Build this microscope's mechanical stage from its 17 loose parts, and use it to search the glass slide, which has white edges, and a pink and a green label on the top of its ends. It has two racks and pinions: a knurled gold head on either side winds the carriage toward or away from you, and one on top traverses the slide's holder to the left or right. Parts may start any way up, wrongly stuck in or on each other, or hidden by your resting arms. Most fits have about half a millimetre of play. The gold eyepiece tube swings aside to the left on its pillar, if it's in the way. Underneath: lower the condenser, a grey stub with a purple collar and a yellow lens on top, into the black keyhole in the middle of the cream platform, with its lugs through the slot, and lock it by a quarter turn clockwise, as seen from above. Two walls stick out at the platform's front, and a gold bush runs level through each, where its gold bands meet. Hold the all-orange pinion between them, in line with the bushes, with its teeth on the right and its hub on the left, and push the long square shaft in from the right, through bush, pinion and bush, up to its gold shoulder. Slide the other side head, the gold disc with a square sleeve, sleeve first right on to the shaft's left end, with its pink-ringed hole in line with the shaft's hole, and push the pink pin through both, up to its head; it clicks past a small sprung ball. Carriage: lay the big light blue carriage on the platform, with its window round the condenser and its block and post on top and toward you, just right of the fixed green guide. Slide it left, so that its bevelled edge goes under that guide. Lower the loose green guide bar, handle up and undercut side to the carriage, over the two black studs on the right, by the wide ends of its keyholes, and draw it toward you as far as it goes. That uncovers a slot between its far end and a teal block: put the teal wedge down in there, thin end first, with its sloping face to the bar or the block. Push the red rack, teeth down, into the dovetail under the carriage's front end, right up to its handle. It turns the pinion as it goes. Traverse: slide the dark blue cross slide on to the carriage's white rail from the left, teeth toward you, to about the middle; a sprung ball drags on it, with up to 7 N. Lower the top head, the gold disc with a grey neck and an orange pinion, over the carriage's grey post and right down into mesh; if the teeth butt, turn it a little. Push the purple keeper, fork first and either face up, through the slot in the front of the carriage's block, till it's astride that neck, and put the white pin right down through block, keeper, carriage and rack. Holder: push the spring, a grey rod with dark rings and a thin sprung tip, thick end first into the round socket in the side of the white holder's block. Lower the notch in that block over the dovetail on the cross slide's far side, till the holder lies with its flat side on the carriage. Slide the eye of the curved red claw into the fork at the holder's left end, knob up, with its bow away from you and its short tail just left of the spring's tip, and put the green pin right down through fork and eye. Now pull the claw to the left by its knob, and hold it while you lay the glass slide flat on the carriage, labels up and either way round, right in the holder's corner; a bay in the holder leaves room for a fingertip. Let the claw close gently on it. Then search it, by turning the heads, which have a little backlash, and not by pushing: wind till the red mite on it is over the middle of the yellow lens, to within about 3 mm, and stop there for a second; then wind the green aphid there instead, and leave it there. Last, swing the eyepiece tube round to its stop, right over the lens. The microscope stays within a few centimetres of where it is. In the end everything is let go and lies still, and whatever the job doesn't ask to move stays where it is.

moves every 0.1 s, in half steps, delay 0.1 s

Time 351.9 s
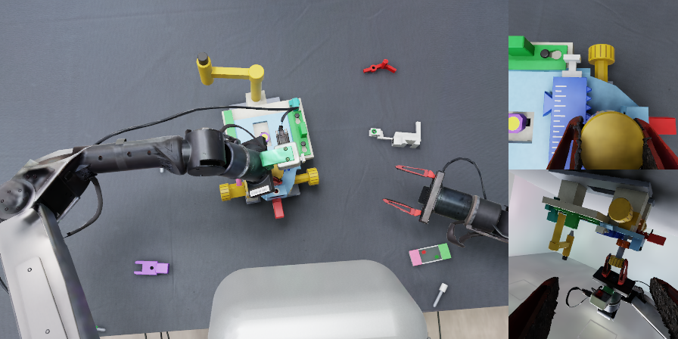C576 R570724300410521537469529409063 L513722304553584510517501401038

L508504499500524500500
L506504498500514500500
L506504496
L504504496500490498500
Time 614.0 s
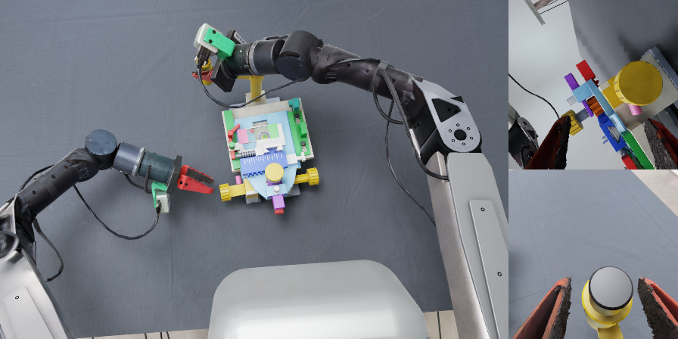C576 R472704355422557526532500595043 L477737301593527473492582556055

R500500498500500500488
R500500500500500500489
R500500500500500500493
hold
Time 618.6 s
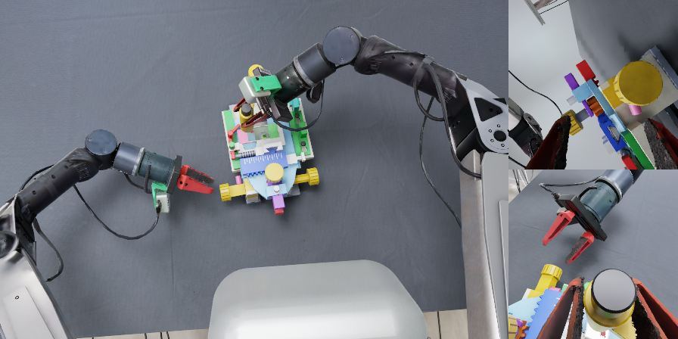C576 R494704326424556467460500592028 L477737301593527473492582556055

R520500497500492500500
R518500499500492500500
R520500499500492498500
R518500501498494498500
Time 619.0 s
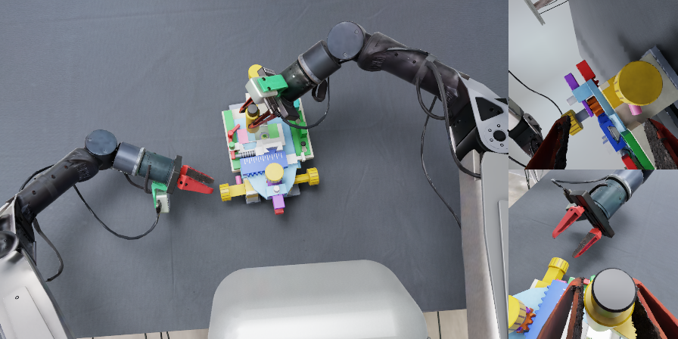C576 R497704326426556463455499589028 L477737301593527473492582556055

R518500499498494498500
R518500501500494498500
R518500501500494498500
R514500501
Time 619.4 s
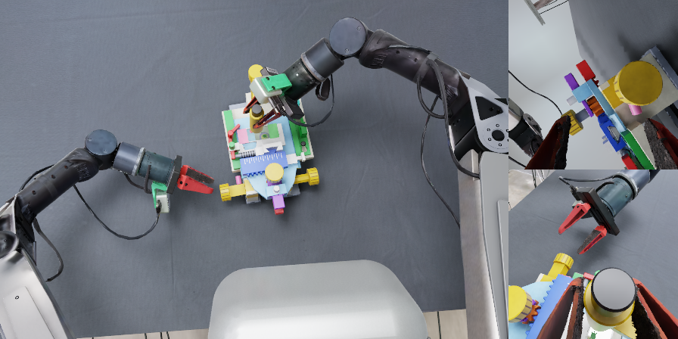C576 R499704326428556460452500588028 L477737301593527473492582556055

R512500501498496500500
R514500501498494500500
R514500501
R514500503
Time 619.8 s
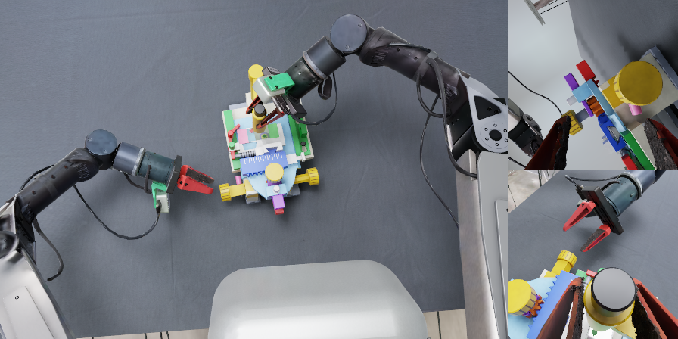C576 R500704326429556458449500586028 L477737301593527473492582556055

R514500503500496498500
R516500503
R514498503
R514500503500496498500
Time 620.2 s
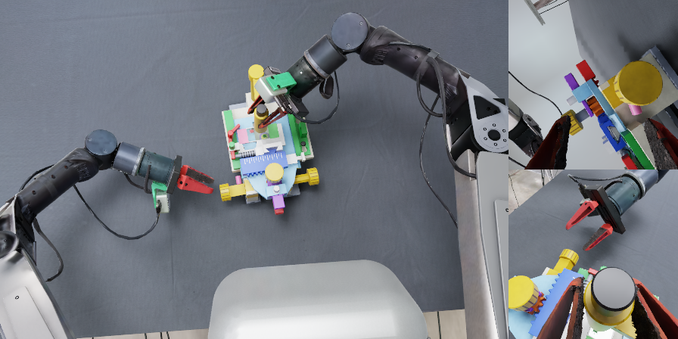C576 R501704326429556457448500585028 L477737301593527473492582556055

R516500501
R514500501498496498500
R516500501
R516500501500496498500
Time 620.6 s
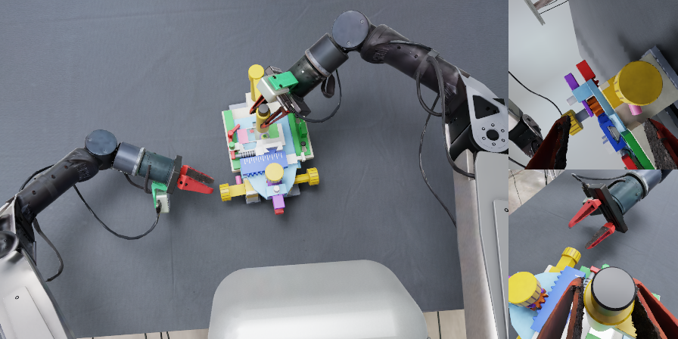C576 R502704326430556455446500584028 L477737301593527473492582556055

R512500501
R512500501
R510500501
R510500501
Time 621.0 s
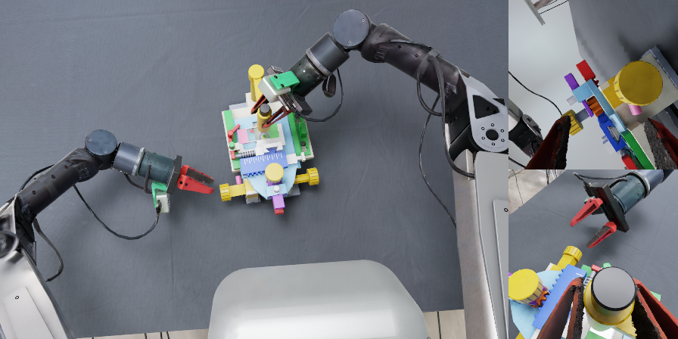C576 R502704326431556455445500584028 L477737301593527473492582556055

R510500501
R508500501
R506500500
R504500500
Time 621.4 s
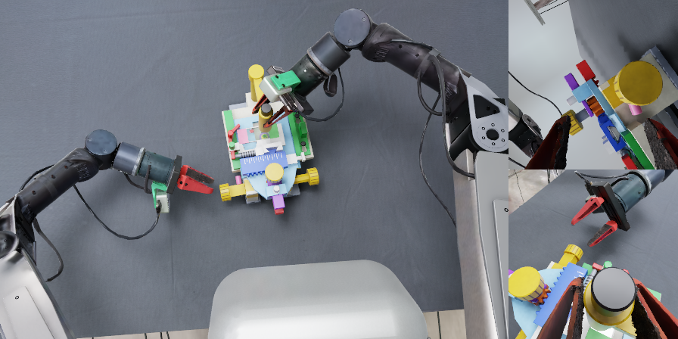C576 R503704326431557454445500583028 L477737301593527473492582556055

hold
hold
R502500500498500500528
R502500500498500500528
R496500506502502502516
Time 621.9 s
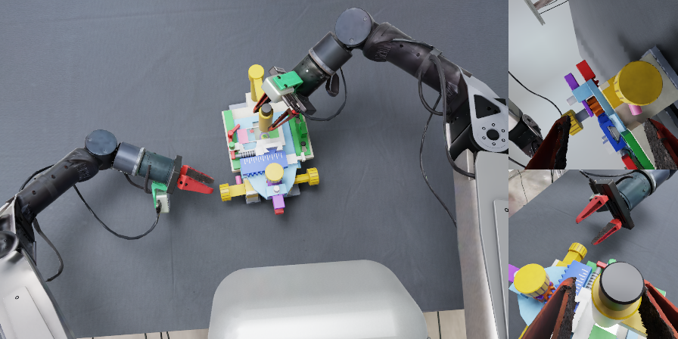C576 R505704326432557453444501583046 L477737301593527473492582556055

R490500501
R490498499
R494500498
hold
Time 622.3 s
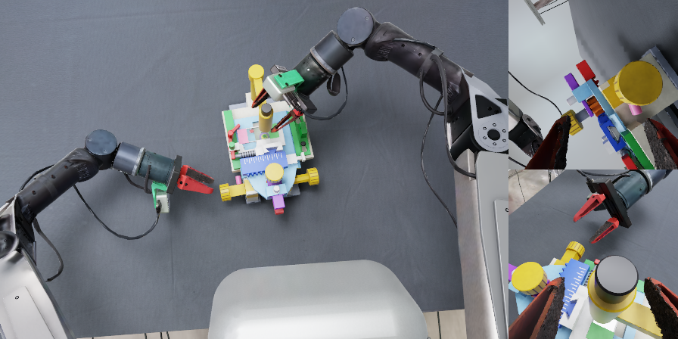C576 R505704326432557454445501583055 L477737301593527473492582556055

R506492504
R513486511
R519480513
R523478518
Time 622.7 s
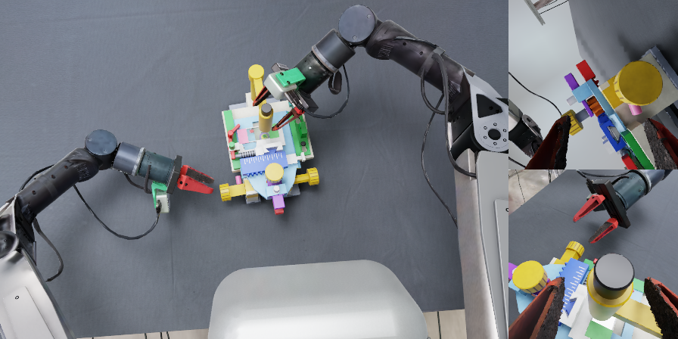C576 R506703328432557454444500583055 L477737301593527473492582556055

R523480516
R523482516
R523480514
R525480516
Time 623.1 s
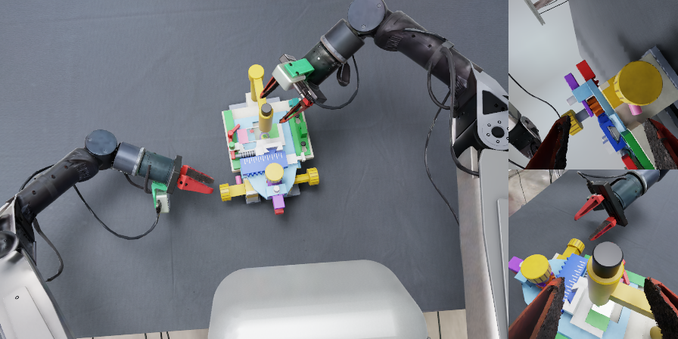C576 R510699330432557454444500583055 L477737301593527473492582556055

R525480518
R525480516
R519474511
R513470509
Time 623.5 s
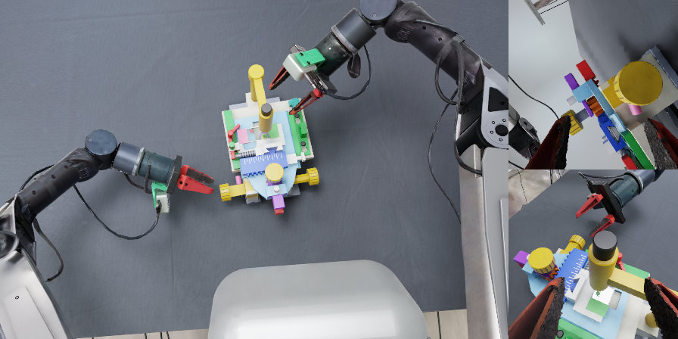C576 R513696333432557454444500583055 L477737301593527473492582556055

R513468509
R512478507
R506476502
R504472500
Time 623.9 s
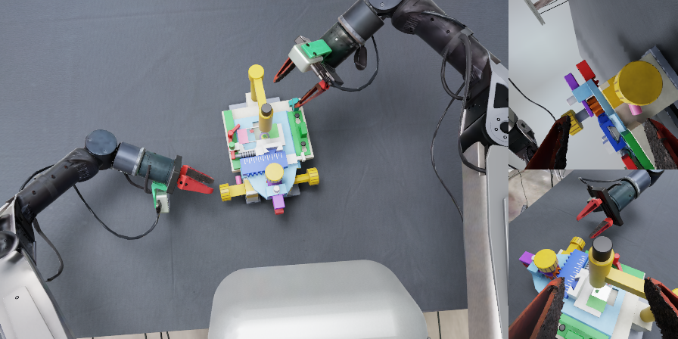C576 R515692334432557454444500583055 L477737301593527473492582556055

R502466500
R504474500
R502486498
R502496496
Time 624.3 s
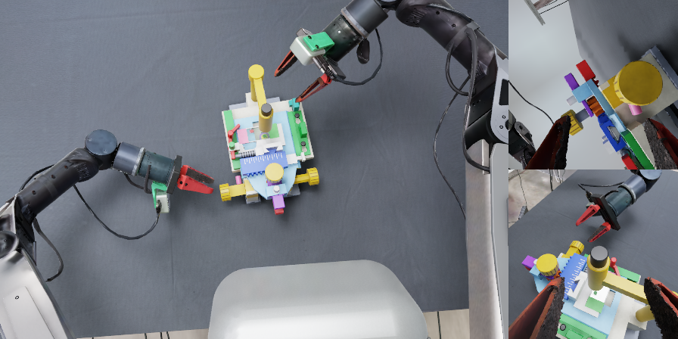C576 R515687335431557455445499583055 L477737301593527474492582556055

R502498496
R502498498
hold
hold
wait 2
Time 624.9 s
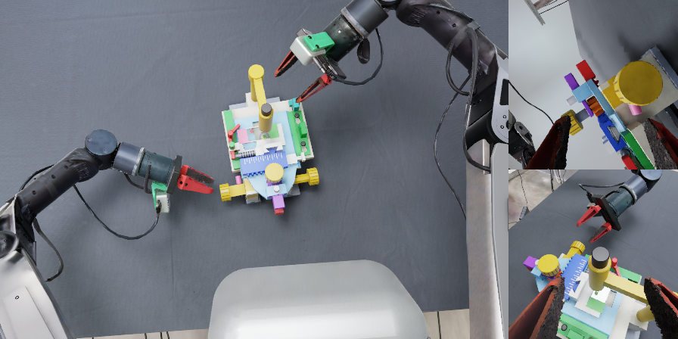C576 R515687334431557454445500583055 L477737301593527474492582556055

hold
hold
hold
hold
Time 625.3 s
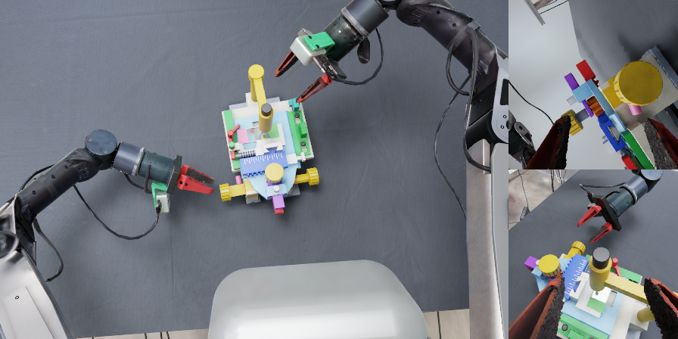C576 R515686334432557454444500583055 L477737301593527474492582556055

hold
hold
hold
hold
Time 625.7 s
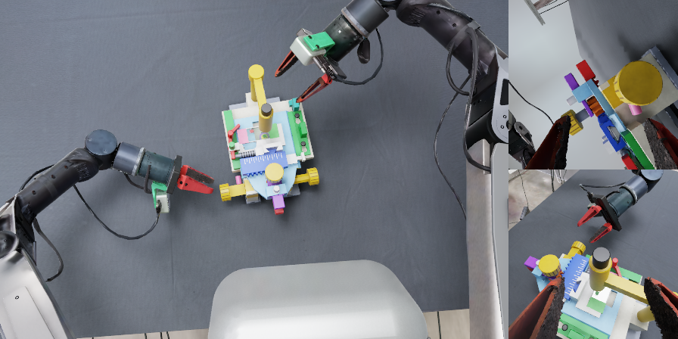C576 R515686334432557454444500583055 L477737301593527474492582556055

hold
hold
hold
hold
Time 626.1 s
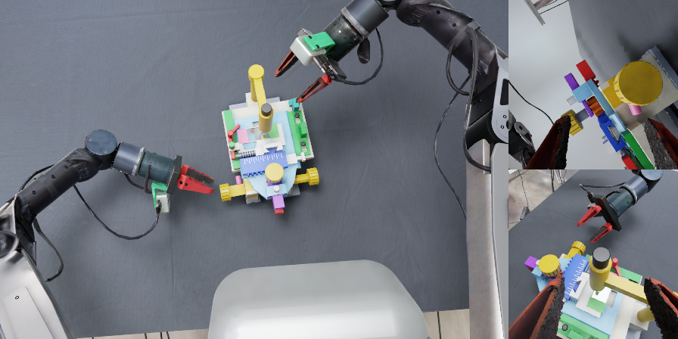C576 R515686334432557454444500583055 L477737301593527474492582556055

done
